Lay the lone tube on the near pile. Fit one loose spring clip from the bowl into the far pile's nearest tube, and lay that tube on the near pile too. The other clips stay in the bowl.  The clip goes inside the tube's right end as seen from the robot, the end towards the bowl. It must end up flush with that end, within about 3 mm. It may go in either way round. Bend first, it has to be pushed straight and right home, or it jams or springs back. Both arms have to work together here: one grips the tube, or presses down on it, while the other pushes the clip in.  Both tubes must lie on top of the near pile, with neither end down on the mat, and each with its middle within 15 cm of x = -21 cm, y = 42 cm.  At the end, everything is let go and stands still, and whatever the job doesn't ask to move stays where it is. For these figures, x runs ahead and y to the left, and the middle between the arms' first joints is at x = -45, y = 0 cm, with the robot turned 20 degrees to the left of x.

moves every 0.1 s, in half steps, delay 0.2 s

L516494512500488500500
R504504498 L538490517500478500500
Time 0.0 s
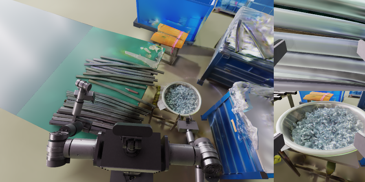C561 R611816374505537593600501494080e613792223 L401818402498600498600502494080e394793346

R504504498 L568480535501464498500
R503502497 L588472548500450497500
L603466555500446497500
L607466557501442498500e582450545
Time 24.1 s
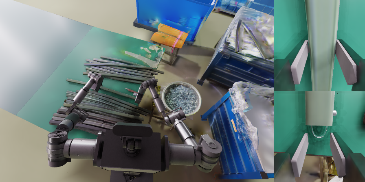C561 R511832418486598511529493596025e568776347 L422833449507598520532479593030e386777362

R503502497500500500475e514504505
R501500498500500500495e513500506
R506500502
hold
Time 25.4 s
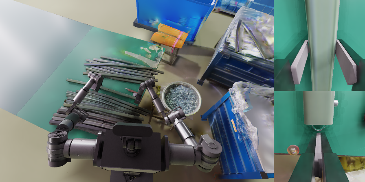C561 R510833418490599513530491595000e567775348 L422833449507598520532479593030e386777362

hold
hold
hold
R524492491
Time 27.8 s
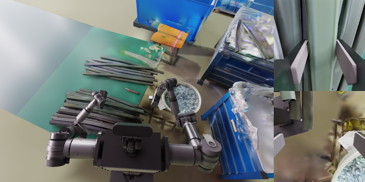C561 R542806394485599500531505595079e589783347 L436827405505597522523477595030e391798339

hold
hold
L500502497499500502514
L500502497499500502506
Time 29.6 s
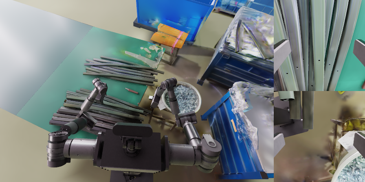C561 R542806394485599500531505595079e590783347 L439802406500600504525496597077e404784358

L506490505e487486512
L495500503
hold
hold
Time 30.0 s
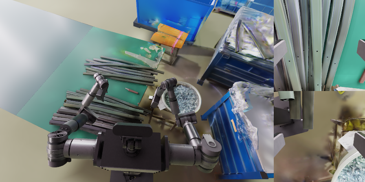C561 R542806394485599500531505595079e590783347 L440799406500600501524499597080e406779363

hold
hold
hold
hold
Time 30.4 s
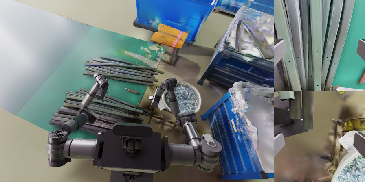C561 R542806394485599500531505595079e590783347 L440799406500600501524499597080e406779363

hold
hold
hold
hold
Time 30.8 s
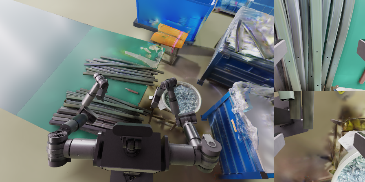C561 R542806394485599500531505595079e590783347 L440799406500600501524500597080e406779363

hold
hold
hold
hold
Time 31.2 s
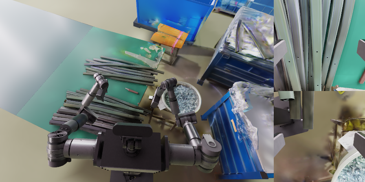C561 R542806394485599500531505595079e590783347 L440799406500600501524500597080e406779363

done
